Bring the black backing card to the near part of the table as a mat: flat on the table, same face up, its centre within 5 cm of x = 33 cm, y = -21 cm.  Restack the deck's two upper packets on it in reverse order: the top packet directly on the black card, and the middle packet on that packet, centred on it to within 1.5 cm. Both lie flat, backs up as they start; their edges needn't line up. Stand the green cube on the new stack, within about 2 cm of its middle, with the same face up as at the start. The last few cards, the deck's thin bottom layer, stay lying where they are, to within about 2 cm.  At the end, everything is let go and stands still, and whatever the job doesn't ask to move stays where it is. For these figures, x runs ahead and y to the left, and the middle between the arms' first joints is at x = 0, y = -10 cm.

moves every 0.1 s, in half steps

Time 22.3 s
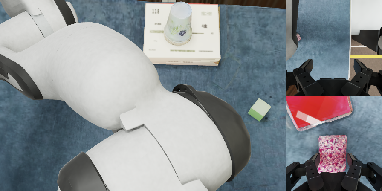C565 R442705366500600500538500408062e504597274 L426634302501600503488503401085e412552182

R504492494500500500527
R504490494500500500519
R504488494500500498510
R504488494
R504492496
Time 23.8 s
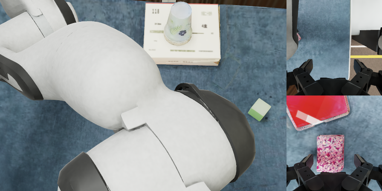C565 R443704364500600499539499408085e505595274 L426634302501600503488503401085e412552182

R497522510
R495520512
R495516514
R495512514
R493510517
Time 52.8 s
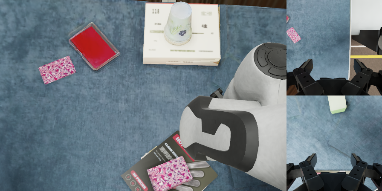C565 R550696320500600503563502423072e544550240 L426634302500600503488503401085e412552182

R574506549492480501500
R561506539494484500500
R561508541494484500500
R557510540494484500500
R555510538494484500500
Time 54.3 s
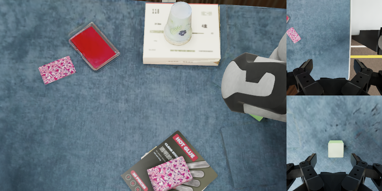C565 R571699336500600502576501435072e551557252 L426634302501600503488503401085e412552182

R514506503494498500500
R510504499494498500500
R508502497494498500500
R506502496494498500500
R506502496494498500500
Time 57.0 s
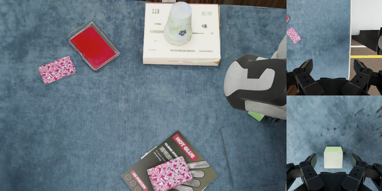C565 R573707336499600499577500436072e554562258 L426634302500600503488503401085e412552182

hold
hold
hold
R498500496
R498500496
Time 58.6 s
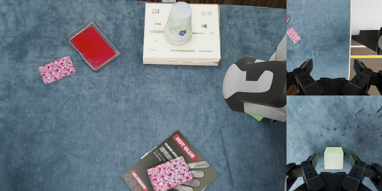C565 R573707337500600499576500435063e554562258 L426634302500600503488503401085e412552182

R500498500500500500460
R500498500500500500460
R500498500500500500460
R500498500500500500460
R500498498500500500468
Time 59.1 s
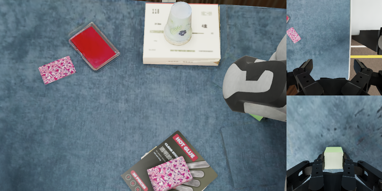C565 R573707337500600500576500435032e553562258 L426634302500600503488503401085e412552182

R500500498500500500468
R500500498500500500468
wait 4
R494480494
R487462491
R466452475
R445450458
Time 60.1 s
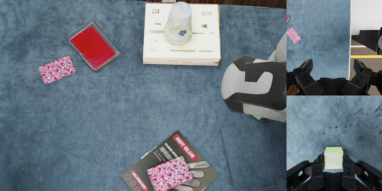C565 R571703336500600501576500435032e552560255 L426634302501600503488503401085e412552182

R432454445
R423462436
R421468432
R421472432
R423476434
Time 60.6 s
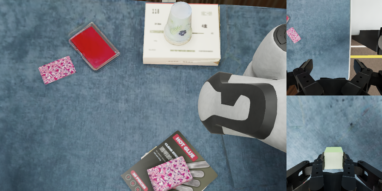C565 R556697326500600500576500435032e546553245 L426634302500600503488503401085e412552182

R423478436
R423480438
R423484438
R423486438
R423488440
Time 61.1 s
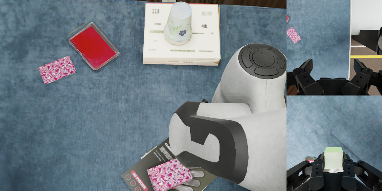C565 R541695314500600499576499435032e542549236 L426634302500600503488503401085e412552182

R423492440
R421494442
R421496442
R424502446
R430506451
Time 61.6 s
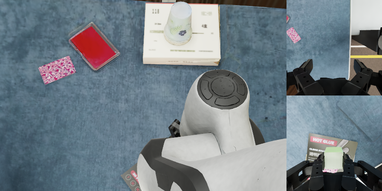C565 R527695303500600499577499436032e538546229 L426634302500600503488503401085e412552182

R441508458
R453506467
R464512477
R473514484
R477518490
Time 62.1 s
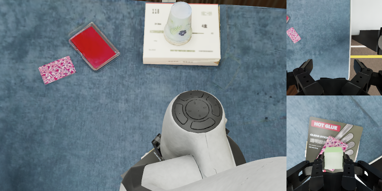C565 R519697296501600500577499436032e536546227 L426634302500600503488503401085e412552182

R479518494
R482520495
R482520499
R488524503
R492528507
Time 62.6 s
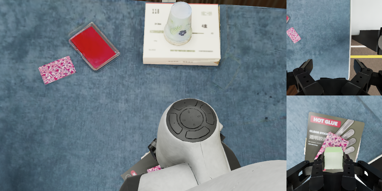C565 R517699295501600500576500435032e536546228 L426634302500600503488503401085e412552182

R495528508
R495524508
R497518510
R497514512
R497512512
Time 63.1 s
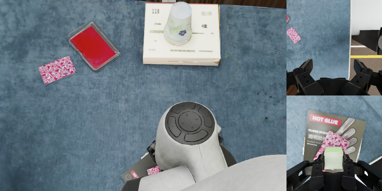C565 R517700294500600500576500436032e535547230 L426634302500600503488503401085e412552182

R497510512
R499510512
R499508510
R501506508
R502502506
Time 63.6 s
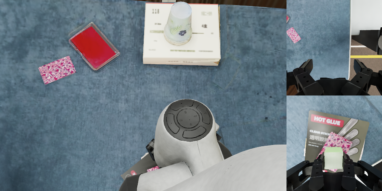C565 R516702296500600500576500435032e535548233 L426634302500600503488503401085e412552182

R502500502
hold
hold
hold
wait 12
R502498498500500500518
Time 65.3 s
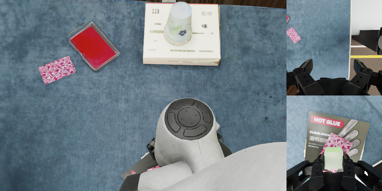C565 R517702296500600500576500435032e535548233 L426634302500600503488503401085e412552182

R500498498500500500518
R500498500500500500518
R500500500500500500511
hold
hold
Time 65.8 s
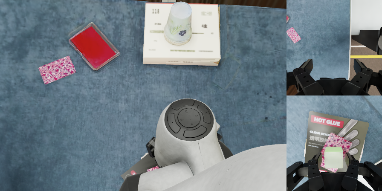C565 R517702296500600500576500435050e535547232 L426634302500600503488503401085e412552182

hold
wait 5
R500486500500500500520
R500470500500500500520
R500436500500500500516
R502406498498500500508
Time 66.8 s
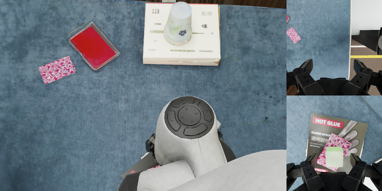C565 R517698296500600500576500435070e536546228 L426634302500600503488503401085e412552182

R500376496
R500358496
R496390494
R491430491
R487468487498496504500
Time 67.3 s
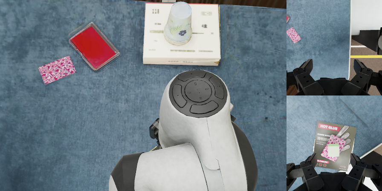C565 R519680298502600502575500434070e537543209 L426634302500600503488503401085e412552182

R485492485496496504500
R485500485494496506500
R485500487494498506500
R487498491496498504500
R492498497
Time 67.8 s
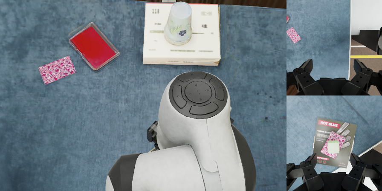C565 R517680296501600500576500435070e537543207 L426634302500600503488503401085e412552182

R496496500
R500496502
R502496502
R502496502
hold
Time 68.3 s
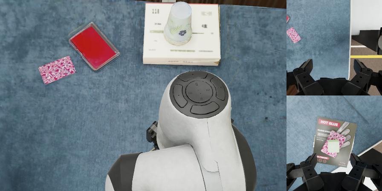C565 R517679296500600500576500435070e537543207 L426634302500600503488503401085e412552182

hold
hold
hold
hold
hold
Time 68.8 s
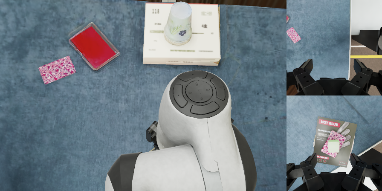C565 R517679296500600500576500436070e537543207 L426634302500600503488503401085e412552182

hold
hold
hold
hold
hold
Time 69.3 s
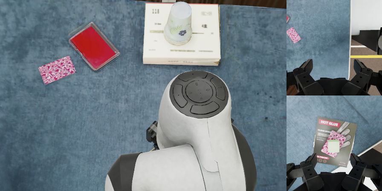C565 R517679296500600500576500436070e537543207 L426634302500600503488503401085e412552182

hold
hold
hold
hold
hold
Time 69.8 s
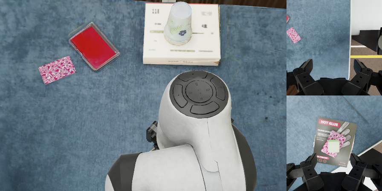C565 R517679296500600500576500436070e537543207 L426634302500600503488503401085e412552182

done
